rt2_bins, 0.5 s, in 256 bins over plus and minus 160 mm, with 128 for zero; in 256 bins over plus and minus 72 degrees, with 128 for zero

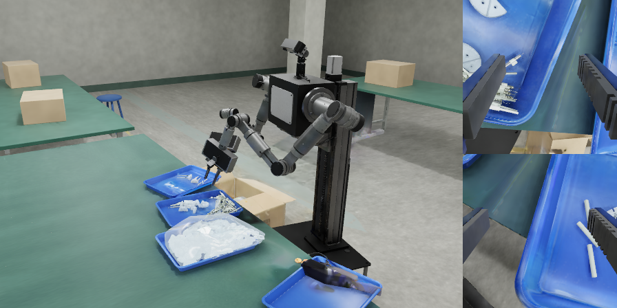R 364 -168 98, 52 45 -72, 66 -76 0, 59. L 446 20 109, 27 -24 -93, 45 -82 35, 44. Camera 942 1677 864, -32 -88 -34, -94 34 0

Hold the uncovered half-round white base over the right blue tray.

0 151 238 122 133 124 169 147 134 218 139 141 132 123 87
